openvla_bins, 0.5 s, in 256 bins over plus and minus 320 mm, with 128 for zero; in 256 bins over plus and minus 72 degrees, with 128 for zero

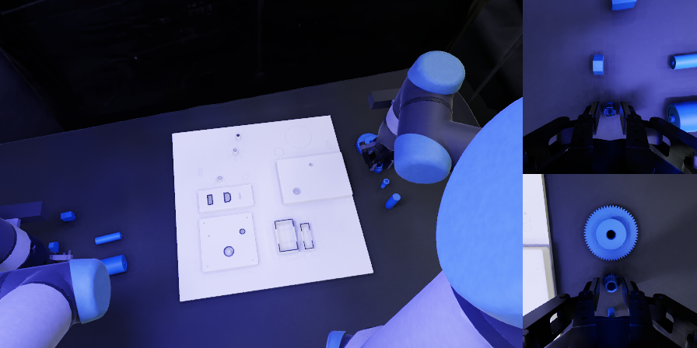R 264 -26 814, -1 44 90, 99 -12 7, 27. L -398 188 710, -1 45 89, 99 -12 8, 25. Camera 748, 1 -44 -90

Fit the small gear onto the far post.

128 128 128 129 128 128 1 128 128 128 128 128 128 74
